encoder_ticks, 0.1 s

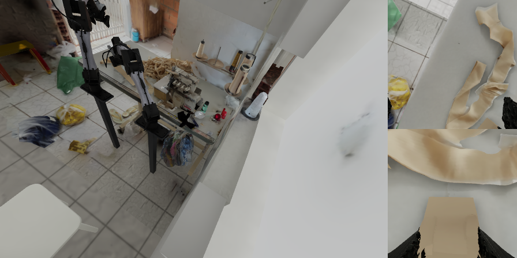R joints 62 151 131 -34 -8 -11, 282 350 21, 15 58 -80, 97 -25 0, 41. L joints 41 111 116 -69 8 15, 359 518 225, 42 18 -89, 40 -91 1, 94. Camera -456 -611 798, 60 16 -78, 50 -84 20
2750,3767,3541,1664,1953,1923,41,2517,3312,3370,1261,2144,2222,94

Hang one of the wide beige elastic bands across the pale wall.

2748,3704,3531,1613,1952,1922,37,2517,3312,3370,1261,2144,2222,94
